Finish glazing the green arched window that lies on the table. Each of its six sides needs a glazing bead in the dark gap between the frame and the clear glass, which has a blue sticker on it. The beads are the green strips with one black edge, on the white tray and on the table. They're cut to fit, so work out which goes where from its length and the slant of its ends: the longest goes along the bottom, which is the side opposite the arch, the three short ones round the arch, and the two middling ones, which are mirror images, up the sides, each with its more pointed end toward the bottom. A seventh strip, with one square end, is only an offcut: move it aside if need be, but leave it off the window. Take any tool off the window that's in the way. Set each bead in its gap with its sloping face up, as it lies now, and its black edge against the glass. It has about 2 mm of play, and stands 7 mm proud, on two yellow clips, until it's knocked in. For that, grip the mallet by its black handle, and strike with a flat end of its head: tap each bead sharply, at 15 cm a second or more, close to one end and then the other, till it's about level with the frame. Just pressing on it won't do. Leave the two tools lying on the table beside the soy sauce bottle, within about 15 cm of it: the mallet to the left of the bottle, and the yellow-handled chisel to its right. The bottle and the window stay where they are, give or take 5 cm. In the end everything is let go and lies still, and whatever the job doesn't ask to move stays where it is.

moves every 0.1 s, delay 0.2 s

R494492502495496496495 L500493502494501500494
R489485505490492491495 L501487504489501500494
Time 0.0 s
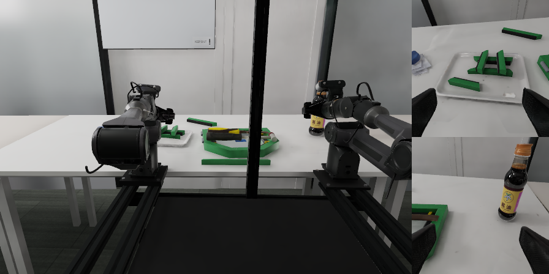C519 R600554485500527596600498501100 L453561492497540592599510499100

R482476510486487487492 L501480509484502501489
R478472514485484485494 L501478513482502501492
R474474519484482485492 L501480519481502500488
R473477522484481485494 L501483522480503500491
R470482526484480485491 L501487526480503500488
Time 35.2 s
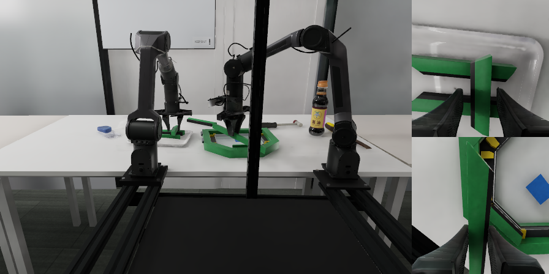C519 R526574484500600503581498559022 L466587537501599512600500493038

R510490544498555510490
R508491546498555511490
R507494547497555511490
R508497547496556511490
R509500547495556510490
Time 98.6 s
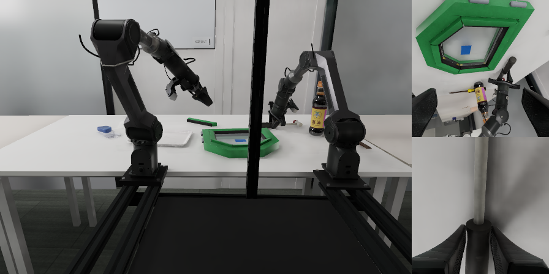C519 R584593568491591539519540411029 L501545499560573532477477595099

R502430527526471477490
R500430530529468473490
R497434528529467471490
R494438524527467470490
R491439522526468470490
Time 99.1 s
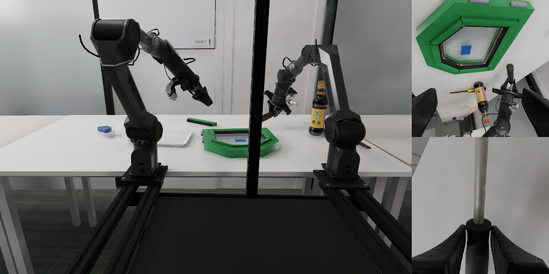C519 R585576575498581558563546438029 L501545499560573532477477595099

R487440519526468469490
R484440518527468469490
R480442516527468468490
R477443514526468468490
R473447510525468468490
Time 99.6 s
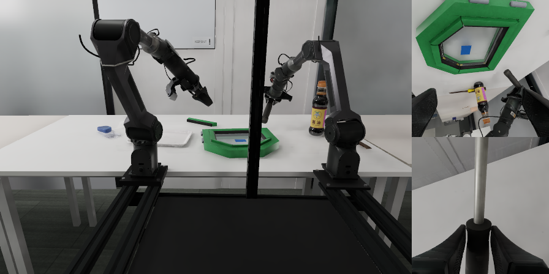C519 R581564581497565576597520486029 L501545499560573532477477595099

R471449508525468468490
R467454505525468469490
R464457502525467469490
R461463498525467469490
R459467496524467470490
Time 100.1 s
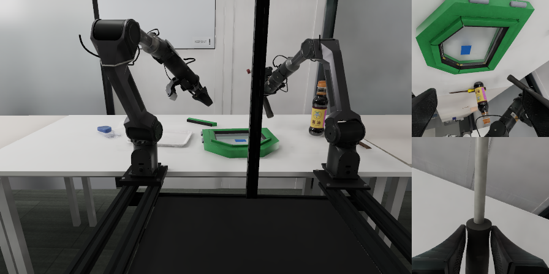C519 R570557584484551585590472533029 L501545499560573532477477595099

R458472492524467471490
R456478490524467472490
R455488486523467473490
R454495483522466474490
R455503478521465475490
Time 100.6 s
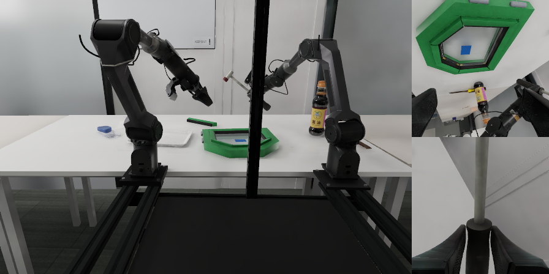C519 R554556580462542583542428556029 L501545499560573532477477595099

R455508475520465476490
R457512471519465479490
R460514470518466481490
R467511472515471486490
R473507476513476490490
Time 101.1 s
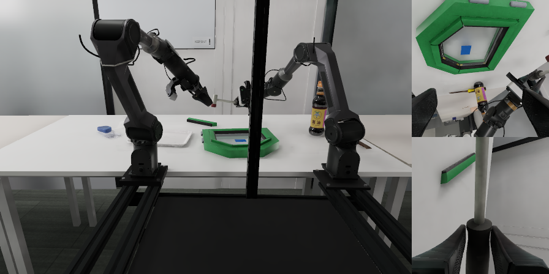C519 R536568569439545565482412544029 L501545499560573532477477595099

R483496486508486497490
R491488496505494502490
R496482502502499504490
R498480504501501505490
R499480505501502506490
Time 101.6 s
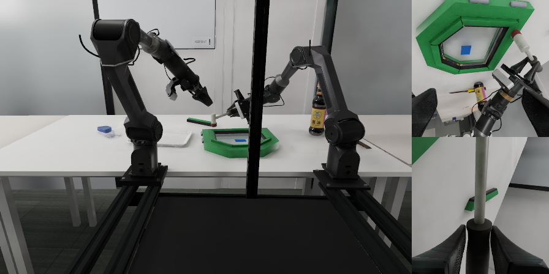C519 R530575562431548554462412529029 L501545499560573532477477595099

R499479506501503506490
R499481506501502506490
R500483505501502504490
R500486504501502503490
R500491503
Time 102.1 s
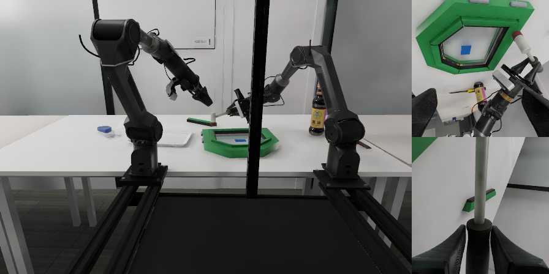C519 R529573562429546554465411529029 L501545499560573532477477595099

R500496502
hold
hold
hold
hold
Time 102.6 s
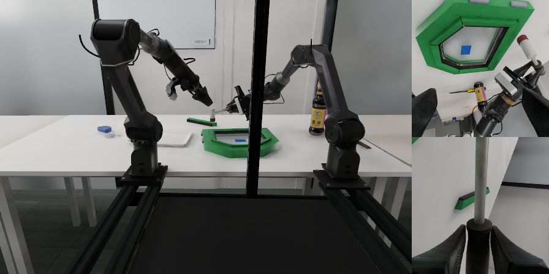C519 R529570563429544555466410529029 L501545499560573532477477595099

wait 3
R502498500
R503495499499499501490
R504517500514491490490
R504539501529483479490
R501515499512492491490
R499487495485507510490
R539485496477518514490
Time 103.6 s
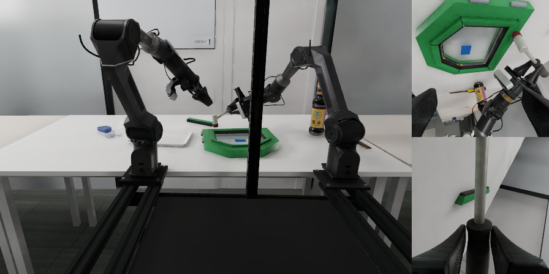C519 R530573564428542556456411509029 L501545499560573532477477595099

R576491500483523509490
R604503497490525502490
R616514492492526499490
R610517480492526499490
R603515472493524499490
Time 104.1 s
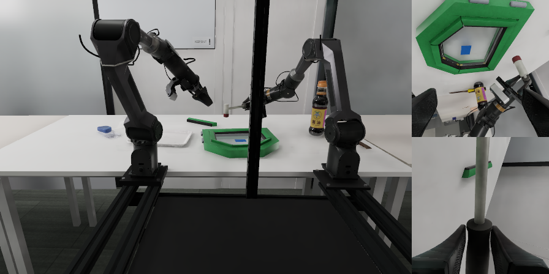C519 R558568563442546567475412539029 L501545499560573532477477595099

R568511476496516500490
R537508483498509500490
R513526491507493485490
R502545493516480470490
R497520494506491488490
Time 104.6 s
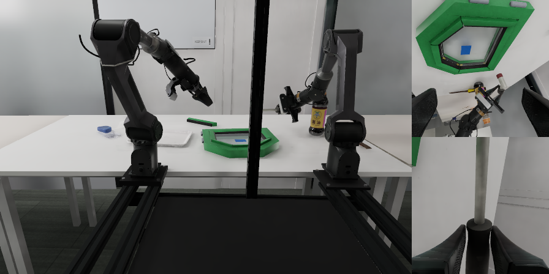C519 R587571556461550577483414547029 L501545499560573532477477595099

R496488493490507515490
R507480482488512517490
R516481474494508508490
R516492477
R512504481499500497490
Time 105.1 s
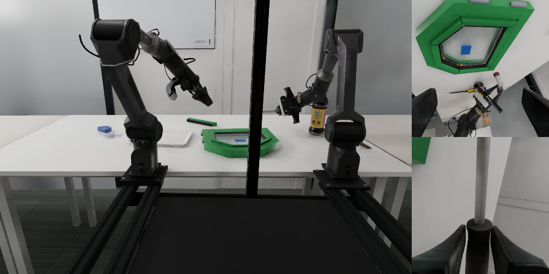C519 R588568553462549579483413545029 L501545499560573532477477595099

R503508487
R499508491
R498507493
R497507493
R497507493
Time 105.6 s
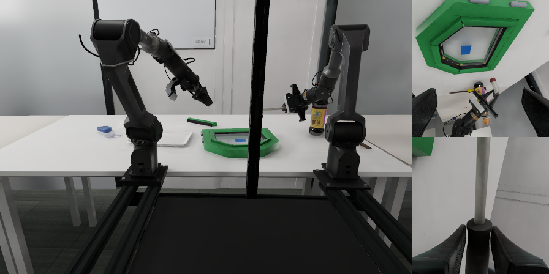C519 R592567550464549579482413546029 L501545499560573532477477595099

R497507494
R497505495
R498502497
R498501498
R499501500
hold
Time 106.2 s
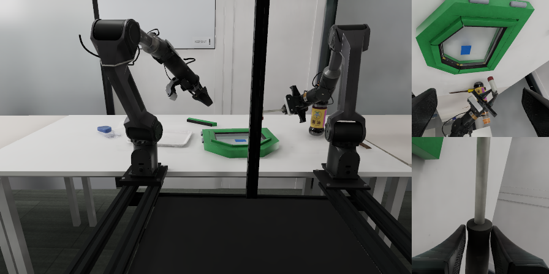C519 R592569548463550578480414546029 L501545499560573532477477595099

hold
R502522500508490483490
R504544500517479467490
R503518500506491487490
R501483500492509515490
R498482486486506519490
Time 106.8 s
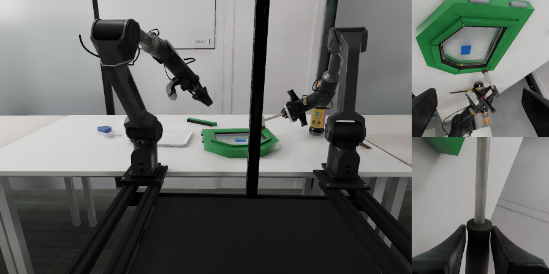C519 R591574549461547579462414533029 L501545499560573532477477595099

R493488477490496514490
R490499467495486507490
R487507459495481504490
R489507466495485503490
R492504477497490502490
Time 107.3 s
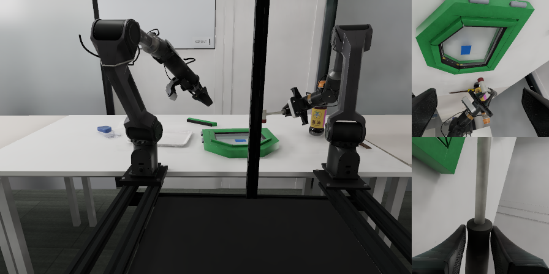C519 R589571539448550570474413543029 L501545499560573532477477595099

R498522490510486489490
R502541497522480476490
R501517498508493491490
R500483498487511512490
R492479487482510515490
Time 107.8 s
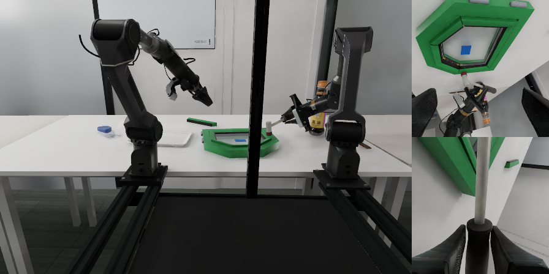C519 R586576534440548564457413525029 L501545499560573532477477595099

R482487477487502510490
R482498479495496503490
R485503483498495501490
R492503491498497501490
R496501496
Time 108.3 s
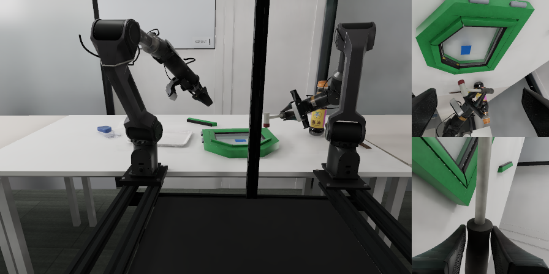C519 R582571528437550560469413539029 L501545499560573532477477595099

R498501498
R498501499
R498501499
R498501499
hold
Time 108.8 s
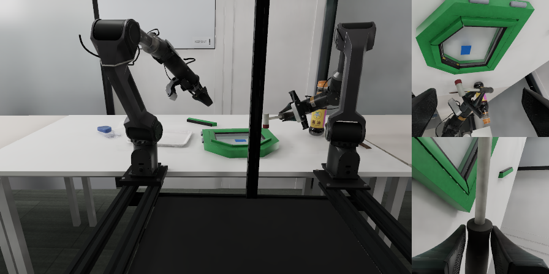C519 R582571527437550559469414539029 L501545499560573532477477595099

R499500498502501502490
R499500498505501503490
R501521499518491490490
R504543501529483477490
R504518501512495490490
R502481500488510511490
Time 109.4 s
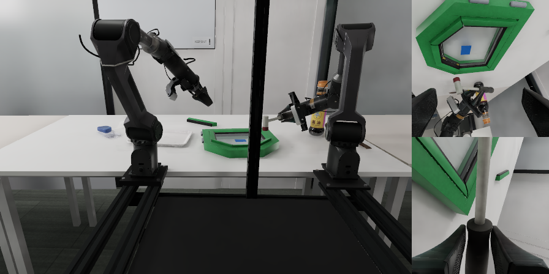C519 R581576527434545560460411523029 L501545499560573532477477595099

R476478486482503511490
R448486473487492508490
R452497476496487502490
R470503481498490499490
R492524493513489489490
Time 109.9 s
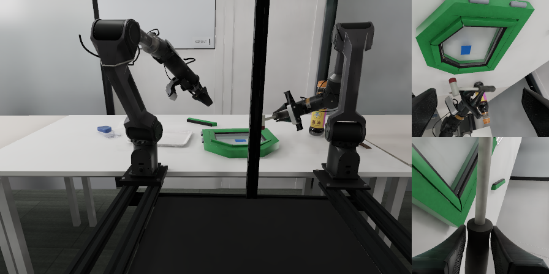C519 R568570521428545553467411530029 L501545499560573532477477595099

R502543500528483480490
R502518500511494491490
R500482499486509508490
R483477494481508510490
R463486489487500507490
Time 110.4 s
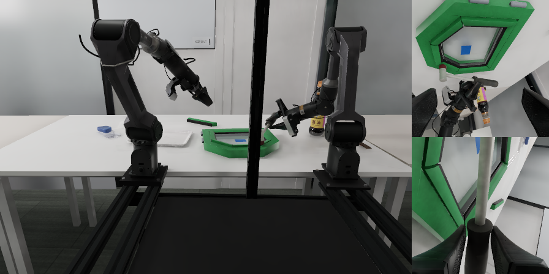C519 R566575520427545551457411517029 L501545499560573532477477595099

R466497492496495502490
R479500497500497499490
R494500503
R500500506
R502500506
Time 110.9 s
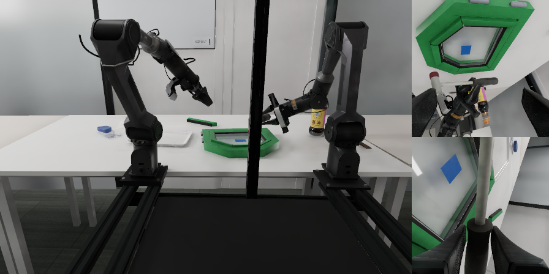C519 R555571516422546544463411527029 L501545499560573532477477595099

R502499505
R501499505
R501499505
R501499504
R501499504
R501499502
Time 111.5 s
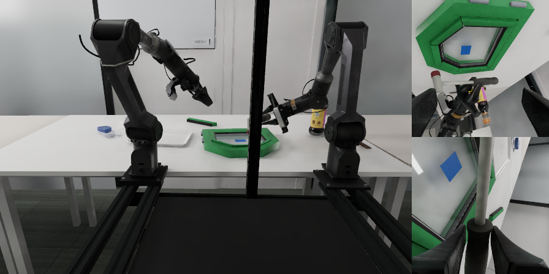C519 R556571517424546545463411527029 L501545499560573532477477595099

hold
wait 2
R499499500500500498490
R499499500500501495490
R502521502516492486490
R503541502529483480490
